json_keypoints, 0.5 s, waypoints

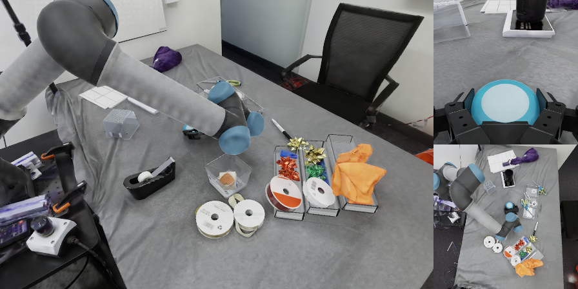R 612 -47 18, -31 85 -42, 94 34 -1, 70. Camera 286 -715 599, 40 62 -68, 82 -57 -4
{"arm": {"points": [649.4, -149.6, 68.2, 569.9, -62.3, 18.2, 654.6, -31.9, 17.8]}}

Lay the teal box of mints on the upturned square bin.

{"arm": {"points": [647.2, -147.4, 117.6, 585.5, -53.0, 69.4, 632.8, -37.0, 66.3]}}
